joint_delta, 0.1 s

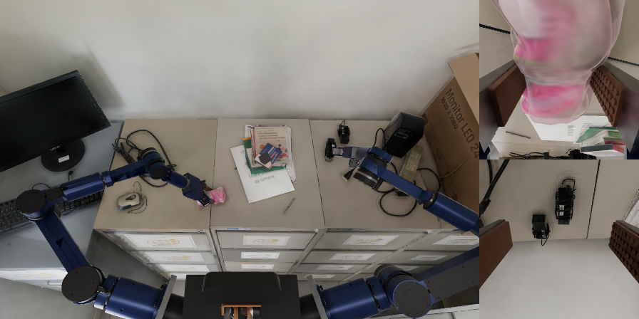R joints 25 7 -121 -96 -80 65, 527 -416 197, 57 -7 -82, 12 99 -1, 74. L joints -5 33 -103 68 -52 19, 409 130 32, 12 -45 -88, 96 28 -1, 49. Camera -91 -1 1134, 53 1 -85, 1 -100 -1

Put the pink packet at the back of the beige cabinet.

R500500500500500500502 L456486499474469498489
